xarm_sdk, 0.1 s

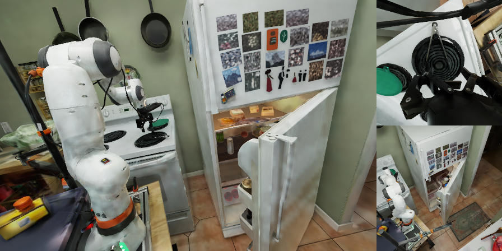R 158 543 91, 0 3 -100, -65 -76 -2, 88. Camera 200 -450 439, 23 90 -36, 94 -31 -16
arm.set_servo_cartesian([158.2, 543.4, 91.1, -179.0, 1.0, -40.9])
arm.set_gripper_position(850)

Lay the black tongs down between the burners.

arm.set_servo_cartesian([173.2, 537.9, 91.4, -180.2, 0.2, -39.1])
arm.set_gripper_position(849)
